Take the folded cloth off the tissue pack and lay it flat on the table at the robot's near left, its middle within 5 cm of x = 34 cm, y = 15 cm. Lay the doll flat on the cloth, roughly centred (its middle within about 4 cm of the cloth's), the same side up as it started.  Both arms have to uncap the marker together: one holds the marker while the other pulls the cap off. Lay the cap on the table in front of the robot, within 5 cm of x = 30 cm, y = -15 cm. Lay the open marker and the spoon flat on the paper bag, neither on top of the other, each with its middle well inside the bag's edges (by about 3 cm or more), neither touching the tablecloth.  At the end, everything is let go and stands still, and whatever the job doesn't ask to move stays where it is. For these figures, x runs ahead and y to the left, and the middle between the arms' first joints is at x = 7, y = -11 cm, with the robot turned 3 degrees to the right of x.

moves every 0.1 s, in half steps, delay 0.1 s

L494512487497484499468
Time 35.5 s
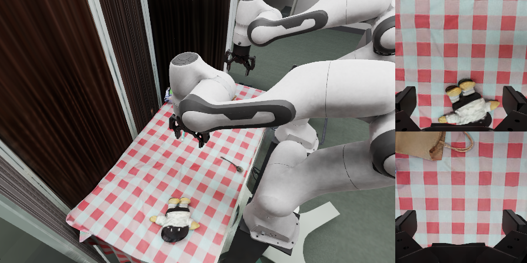C549 R550662483499600501588502453085e656579426 L493662374501600501588499453085e596579317

L486526476496468497468
L481538465494454496470
L478552457492448497485
L478560457491446495500
L478562457491444495500
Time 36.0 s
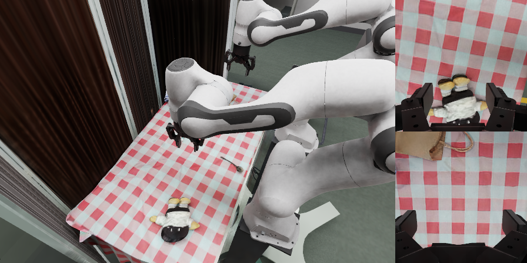C549 R550662483499600501588502453085e656579426 L491665370502600500596498472053e596578319

L476562458489444496500
L477560460489444496500
L477560460489444496500
L478560457489444494500
L478560457489444494500
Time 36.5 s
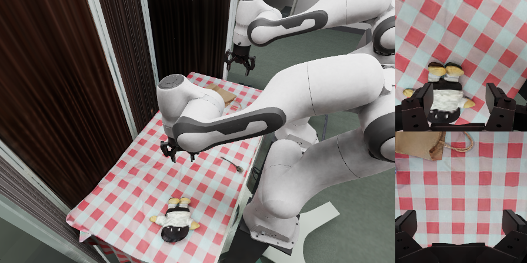C549 R550662483499600501588502453085e656579426 L486674361505600498599495511053e591576326

L478560457489444494500
L476560458489446494500
L478560457489446494500
L477560456489446494500
L477560456489444496500
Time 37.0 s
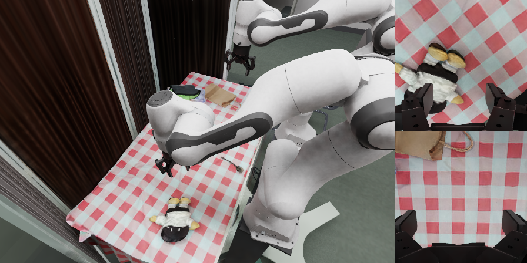C549 R550662483499600501588502453085e656579426 L482682354510599496589493545053e584573331

L477558456489446494500
L477558456489446494500
L477558456489446494500
L475556456489446494500
L472556455489446494500
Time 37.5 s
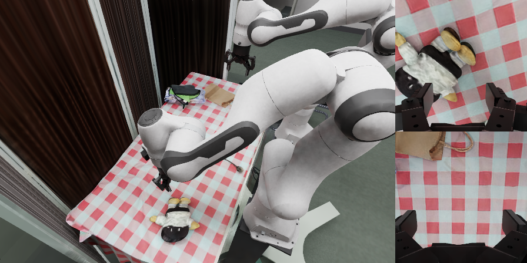C549 R550662483499600501588502453085e656579426 L479690347513599497571493571053e576572334

L471554456488446493500
L469554457488446493500
L469556457488446493500
L475544470489462494500
L477542471491466495500
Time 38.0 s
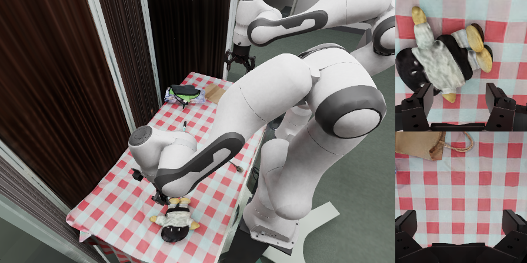C549 R550662483499600501588502453085e656579426 L476699339517599498540495592053e565571335

L478538473491468495500
L480534472491468495500
L483528477492476497500
L484528479494480496500
L484526481494482496500
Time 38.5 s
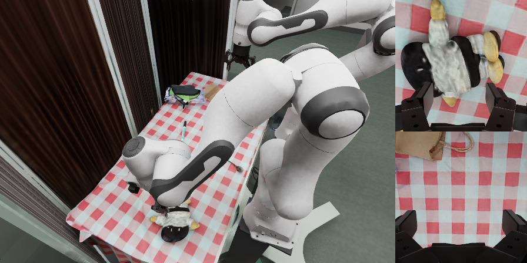C549 R550662483499600501588502453085e656579426 L473703336519598499525497597053e558571335

L486526480494480496500
L486526480494480496500
L486528480494480496500
L486528480494482496500
L487524482495486498500
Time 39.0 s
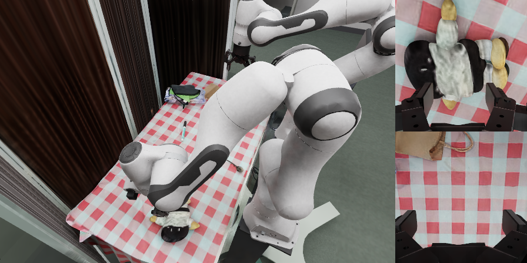C549 R550662483499600501588502453085e656579426 L472705334520598499514498599053e555571334

L491520485495492498500
L492516488495494498500
L493512490495496498500
L494512492
L494512492
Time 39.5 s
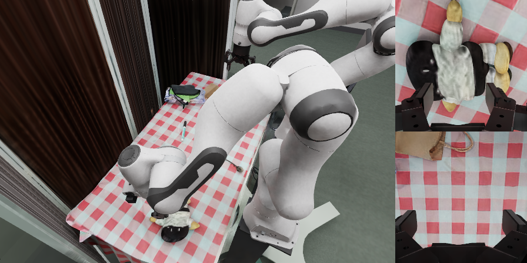C549 R550662483499600501588502453085e656579426 L471706333520598499509499600053e553572334

L495512494
L496510495
L496506497
hold
hold
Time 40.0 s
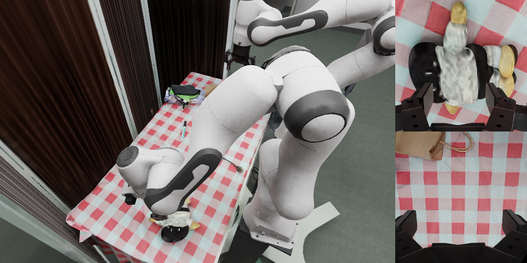C549 R550662483499600501588502453085e656579426 L471708332521598498509500600053e550572334

L502496499
L502496499
L504496498
L504496500
L503496501
L503496501
L503496501
L503496501
L486518498
L468540497
L453564498
L445588497
L445594497
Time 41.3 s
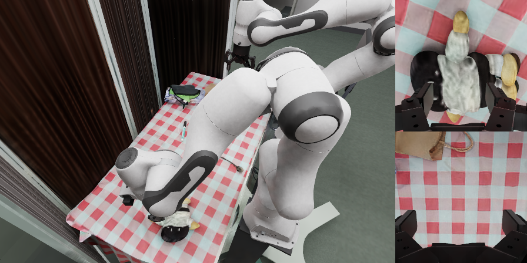C549 R550662483499600501588502453085e656579426 L467711331519598498509501600053e546573334

L454596497
L466586498
L475572498
L482554500
L487544500
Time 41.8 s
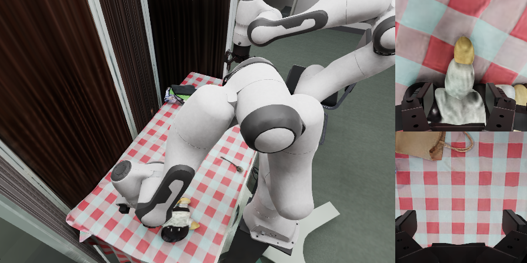C549 R550662483499600501588502453085e656579426 L462726331520598498509500600053e531578332

L489536501
L491534500
L491528500
L492528502
L492530502
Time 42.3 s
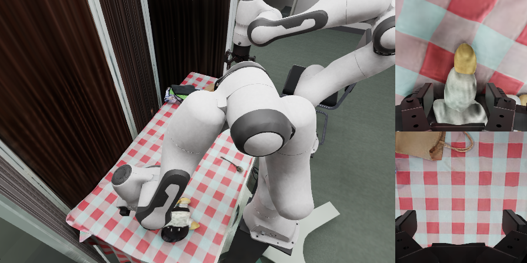C549 R550662483499600501588502453085e656579426 L461729331520598498509500600053e527580332

L492532502
L492534502
L492528502
L492524502
L492518502
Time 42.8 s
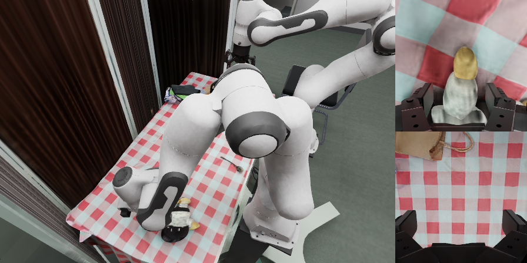C549 R550662483499600501588502453085e656579426 L461732331520598498509500600053e524581332

L492516502
L492514502
L492514502
L494514501
L495512503
L496508502
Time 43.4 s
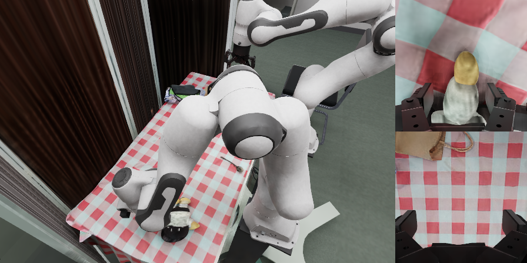C549 R550662483499600501588502453085e656579426 L461733331521598498509500600053e523582332

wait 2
L502494499
L502494499
L502494499
L503494501
L503494501
L503494501
L503494501
L503494501
L503496501500500500460
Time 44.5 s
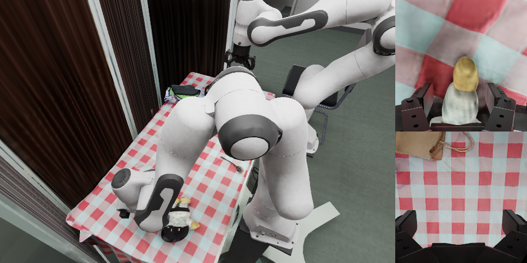C549 R550662483499600501588502453085e656579426 L460734331521598498509500600053e522583332

L504496500502500499460
L504498500502500499460
L506498499502500499464
L507500501501500497471
L507500501501500497472
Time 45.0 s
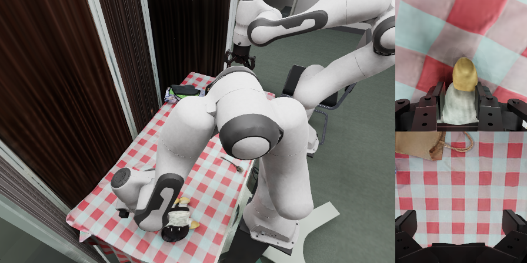C549 R550662483499600501588502453085e656579426 L460734331520598498509500600029e522583332

L506500499501500497472
L504500500
hold
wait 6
L498470501
L496440502
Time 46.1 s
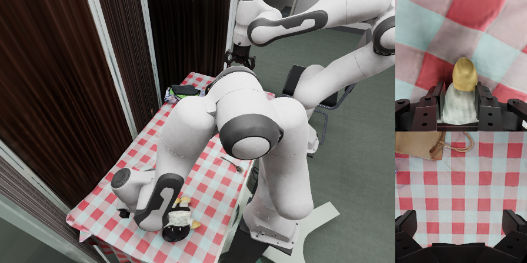C549 R550662483499600501588502453085e656579426 L461733331522598498509500600029e524582332

L486426507
L475420512
L457438522
L440456533
L421484544
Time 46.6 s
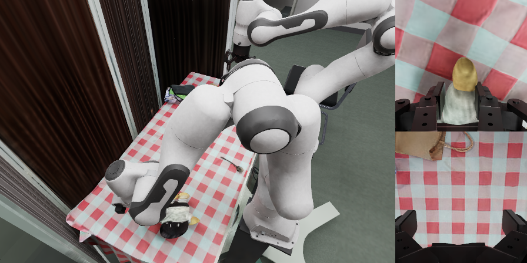C549 R550662483499600501588502453085e656579426 L458721331521598497508501600029e529579333

L410504549
L421518544
L438528533
L456532523
L470536516
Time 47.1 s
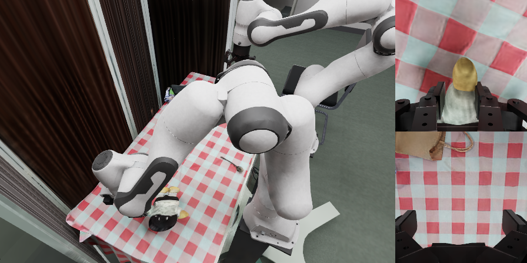C549 R550662483499600501588502453085e656579426 L448720337520598498511500599029e526580334

L476538514
L477546513
L476550514
L473552513
L473546513
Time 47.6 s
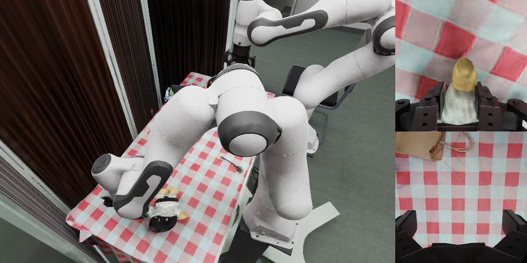C549 R550662483499600501588502453085e656579426 L449724337523597498511500599029e522583334

L473542513500496504490
L472538511500496504490
L472534511500496504490
L474534510
L474534510
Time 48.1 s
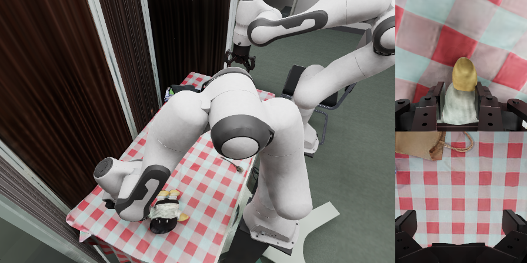C549 R550662483499600501588502453085e656579426 L448729337522597498511499599029e519585334

L474536510
L474530510
L474526510
L474522510
L471518509
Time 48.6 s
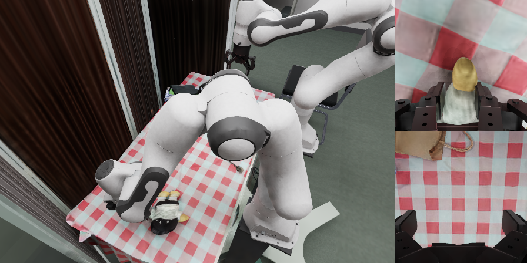C549 R550662483499600501588502453085e656579426 L449731337522597498511499599028e517586334

L471518509
L477518508
L485514505
L492510502
hold
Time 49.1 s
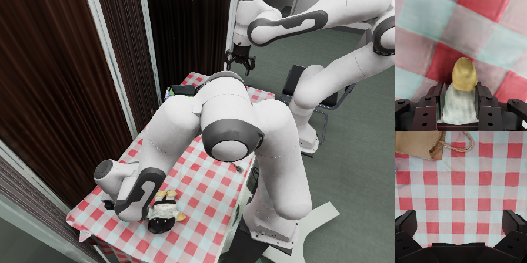C549 R550662483499600501588502453085e656579426 L445734339521598498509500600028e515588334

L501496497
L504496498
L504496500
L504496500
L504496500
L504496500
L504496500
L504496500
L504496500
L504496500500500500520
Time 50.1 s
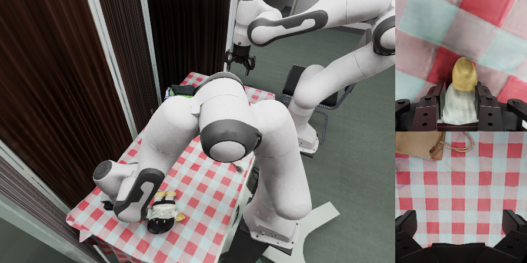C549 R550662483499600501588502453085e656579426 L445734338521598498509500600028e514588335

L504496500500500500520
L504496500500500500520
L504496500500500500512
L504496500
L504498500
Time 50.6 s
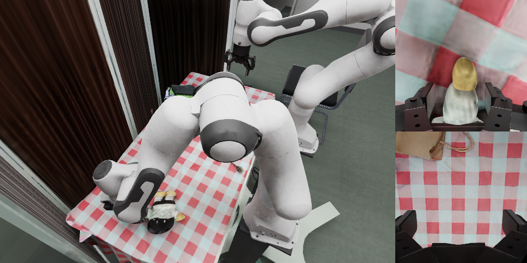C549 R550662483499600501588502453085e656579426 L445734338521598498509500600048e514588335

L504498500
hold
hold
hold
hold
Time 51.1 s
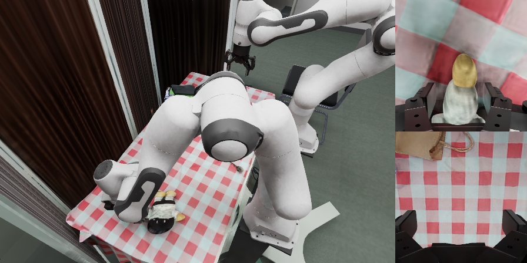C549 R550662483499600501588502453085e656579426 L445733338521598498509500600048e516587335

L500470500
L500440500
L503400512509498500500
L507368523519498502500
L518368551526498503500
L528380573531500505500
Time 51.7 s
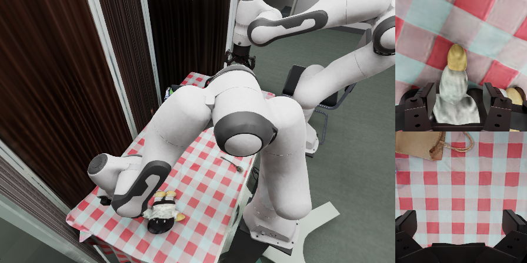C549 R550662483499600501588502453085e656579426 L445720341520598504506494600048e522583335

L537418584527500505500
L539454588523502502500
L538478586519502502500
L527494558513502500500
L524500560512502501500
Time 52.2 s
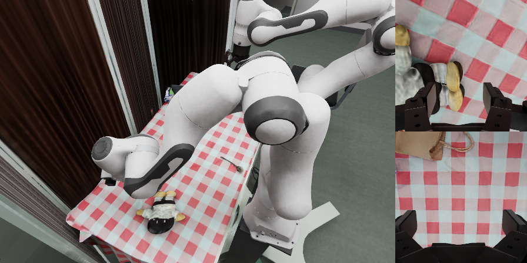C549 R550662483499600501588502453085e656579426 L451706359518596521503478597048e536576336

L520502566512502503500
L520502579515502504500
L514502562511502506500
L515502564510502506500
L516502567512502507500
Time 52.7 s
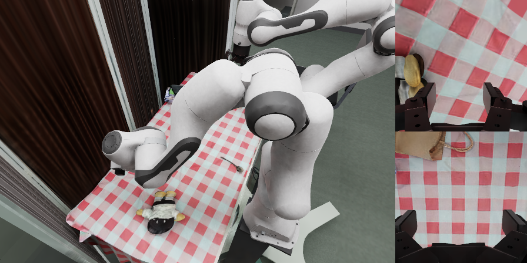C549 R550662483499600501588502453085e656579426 L455706372518594529502470595048e538575338

L520500579514502507500
L515502559510502506500
L516502561510502506500
L516500567512502507500
L518500580514500507500
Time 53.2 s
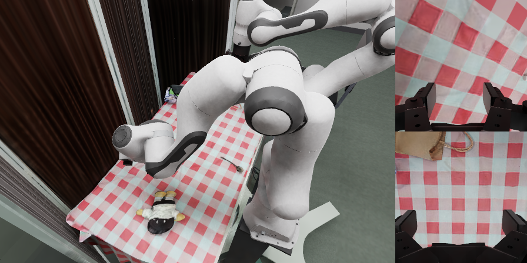C549 R550662483499600501588502453085e656579426 L459706385517592537501463593048e539575340

L513502560510502506500
L515502564510502506500
L514502568512500507500
L518502580514500507500
L514504562510502506500
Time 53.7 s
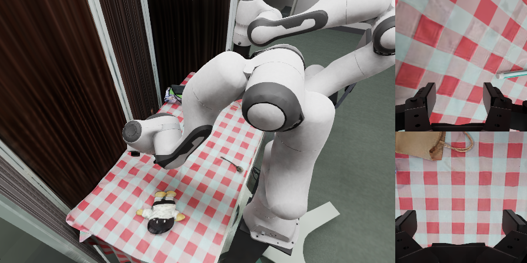C549 R550662483499600501588502453085e656579426 L463705399515588545500455589048e540575343

L513504565510502506500
L512504572511502508500
L514506582512500507500
L510510564510502506500
L512512567511502506500
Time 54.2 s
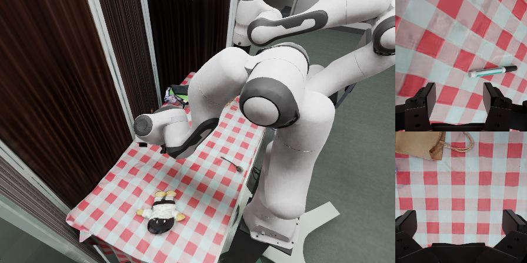C549 R550662483499600501588502453085e656579426 L469704414512584552500447585048e541575346

L511514575511500506500
L511516585513500505500
L506518570509502505500
L505516577511502504500
L501514586513500505500
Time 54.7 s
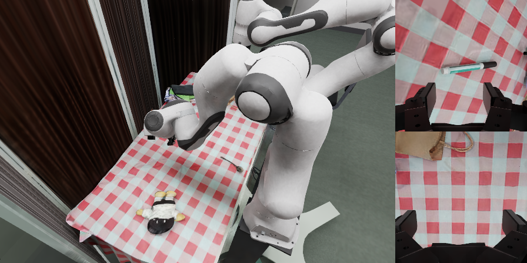C549 R550662483499600501588502453085e656579426 L474704425511581558500442582048e541575348

L500512599516500506500
L496514581513502505500
L498514585513502505500
L496514590513500505500
L499512602516500506500
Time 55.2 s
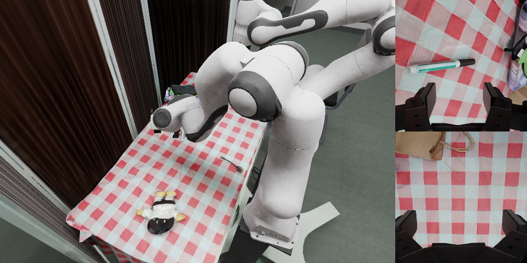C549 R550662483499600501588502453085e656579426 L478704440509576565499435576048e538577352

L496512586511500506500
L498514589513500505500
L498514594513498505500
L500512604515498504500
L498514585511500504500
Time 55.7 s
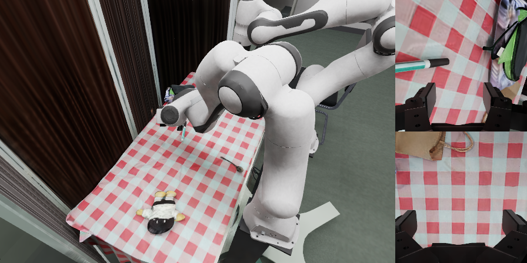C549 R550662483499600501588502453085e656579426 L482704454507570571499429570048e535580356

L498516589513500505500
L495518593513498505500
L498520605516498506500
L494520587511500504500
L493530589513500505500
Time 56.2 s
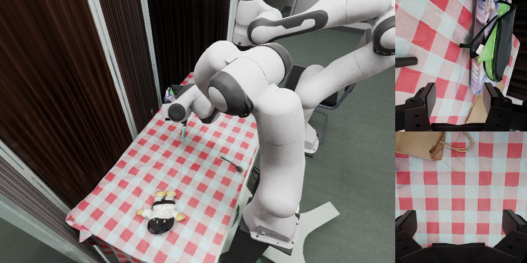C549 R550662483499600501588502453085e656579426 L486705466506565576499424565048e530583361

L491536593515498504500
L491538593515496504500
L489548594513496505500
L485552586513496505500
L481552577511498506500
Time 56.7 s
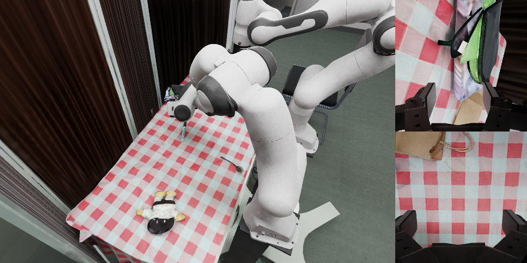C549 R550662483499600501588502453085e656579426 L489708480504557582499418557048e524590367

L476542558507498506500
L474538548506498504500
L474532543506498504500
L475530541509498505500
L477528540509498505500
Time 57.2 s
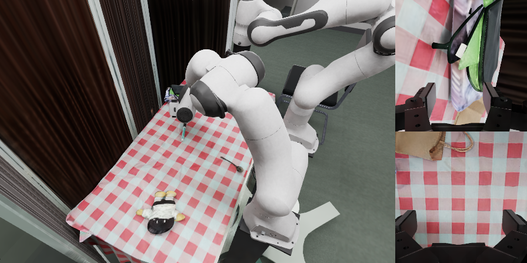C549 R550662483499600501588502453085e656579426 L490714487503554584499416554048e520596373

L479528536508500503500
L479528536506500504500
L479526534506498504500
L479526534506498504500
L480522532506500504500
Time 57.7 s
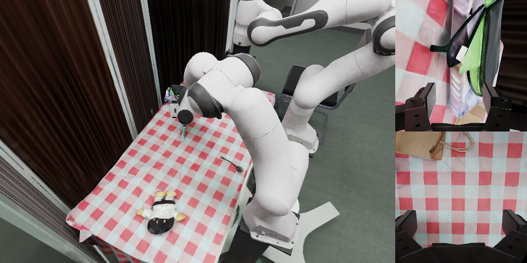C549 R550662483499600501588502453085e656579426 L489717490502552585499415552048e518599375

L480518527506500504500
L478514524504500505500
L478512519
L480512518
L480512518
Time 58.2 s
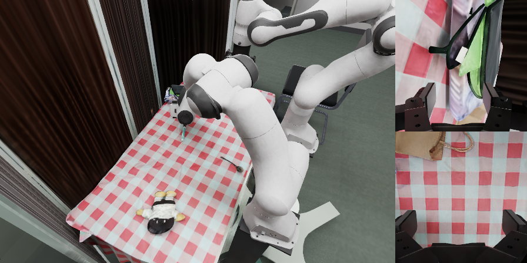C549 R550662483499600501588502453085e656579426 L489718492502551586500414551048e517601376

L483512517
L488510512
L494506507
hold
hold
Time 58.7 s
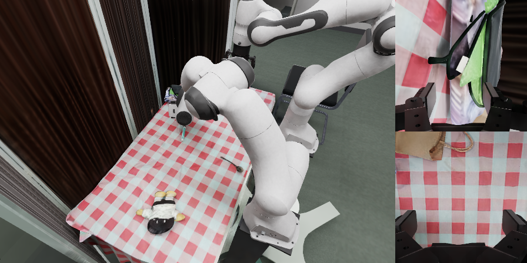C549 R550662483499600501588502453085e656579426 L487720494501550586501414550048e516603377

L501494497
L503494496
L503494496
L503494496
L503494496
L503494496
L503494496
L502496495
L502498495
L502500495
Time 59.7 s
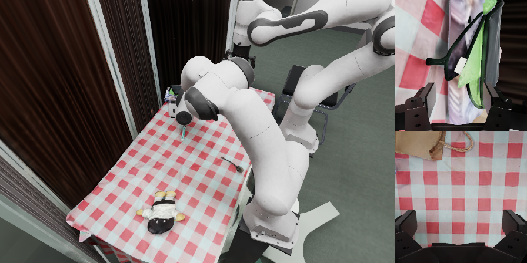C549 R550662483499600501588502453085e656579426 L486720495501550587501413550048e516604378

L504500494
L504502494
L502502495
hold
L500508518
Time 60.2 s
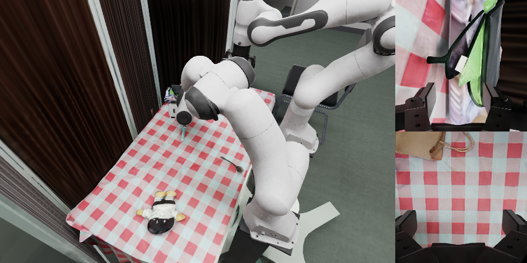C549 R550662483499600501588502453085e656579426 L487720494501550586501414550048e516603378

L499514536
L498520547
L495520546
L492526548
L486530546
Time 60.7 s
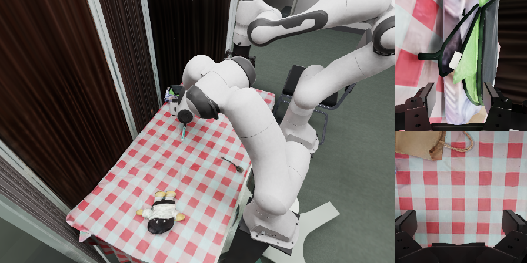C549 R550662483499600501588502453085e656579426 L489719498502549587503413549048e517604380

L486530544498494496500
L484528541498494496500
L485526538498494496500
L484524536
L486524535
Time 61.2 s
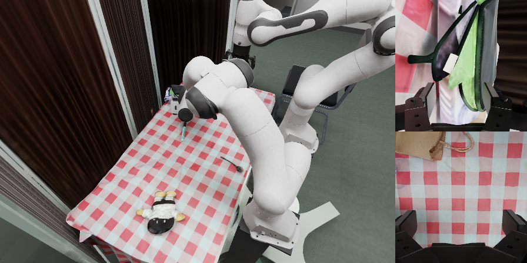C549 R550662483499600501588502453085e656579426 L489721502502549587502413549048e516607382

L486522535
L486522531
L486522526
L485522520
L486520518
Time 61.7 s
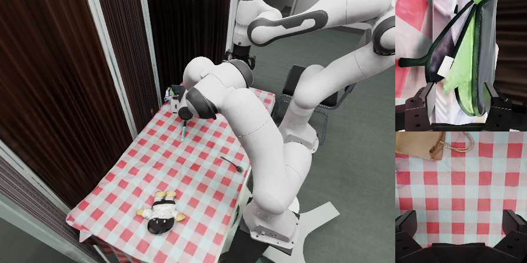C549 R550662483499600501588502453085e656579426 L489721505502549587502413549048e516609384

L485520516
L487520515
L490518516
L491512513
L494506510
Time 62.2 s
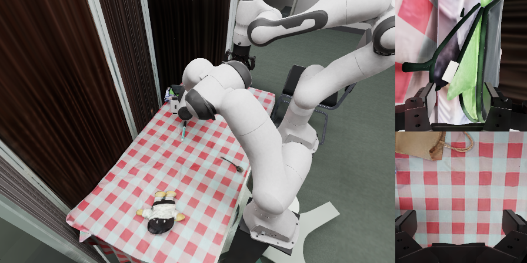C549 R550662483499600501588502453085e656579426 L488723506501550587500413550048e516611385

L495498504
L498494501
L501494497
L503494496
L505496496
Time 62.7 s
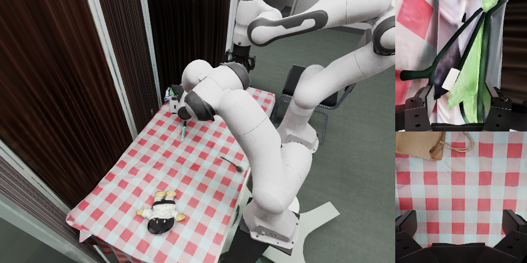C549 R550662483499600501588502453085e656579426 L486724507500550587500413550048e515613386

L505496496
L505496496
L505496496
L505496496
L505496496
L505496496500502500460
L505496496500502500460
